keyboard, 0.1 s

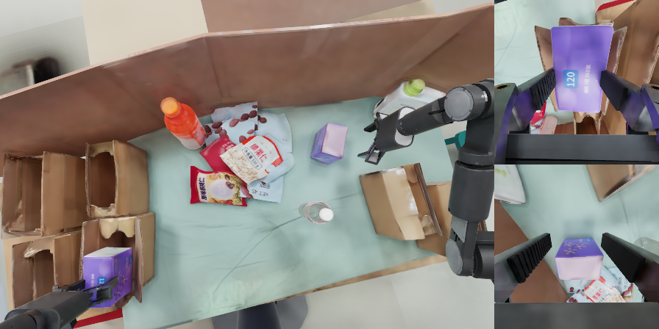R 346 716 148, 0 100 1, -28 1 -96, 73. L -350 627 -210, 0 100 0, -100 0 -3, 59. Camera 868, 0 99 12, 100 0 0

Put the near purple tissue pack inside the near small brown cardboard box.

R> z2 L> f4 w1 x7
